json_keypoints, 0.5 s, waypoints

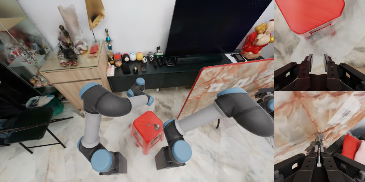R 339 -1052 441, 61 -65 -45, -35 -73 59, 3. L 535 -49 216, 0 0 -100, -9 100 0, 25. Camera -91 23 1173, 62 -4 -79, -9 -100 -3
{"right": {"points": [266.1, -973.9, 494.9, 343.0, -1044.0, 434.0, 335.1, -1060.6, 447.6]}, "left": {"points": [535.2, -49.1, 335.6, 533.0, -26.7, 215.6, 537.2, -71.3, 215.5]}}

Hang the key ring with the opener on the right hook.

{"right": {"points": [273.1, -1089.7, 512.9, 357.2, -1167.3, 475.4, 347.1, -1181.0, 486.8]}, "left": {"points": [508.9, -67.7, 323.9, 507.5, -46.7, 203.9, 510.2, -88.6, 203.9]}}
